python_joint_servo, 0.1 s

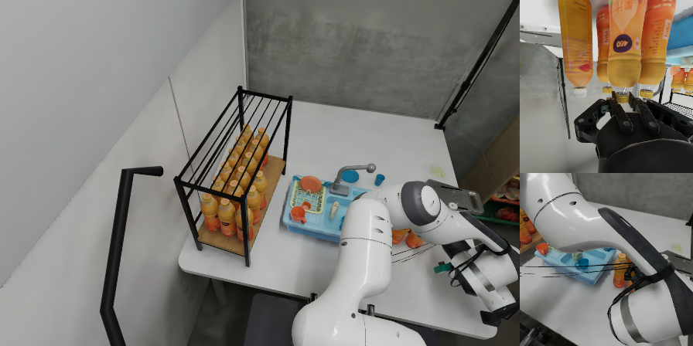R joints -6 75 -56 -113 144 65 -137, 529 -392 201, 94 30 -14, -30 95 0, 32. Camera -149 173 1152, 65 9 -76, 13 -99 0
arm.servo_j([-0.097, 1.312, -0.973, -1.964, 2.520, 1.143, -2.387])
arm.gripper.move(0.032)

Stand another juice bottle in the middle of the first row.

arm.servo_j([-0.100, 1.309, -0.967, -1.964, 2.512, 1.153, -2.395])
arm.gripper.move(0.000)
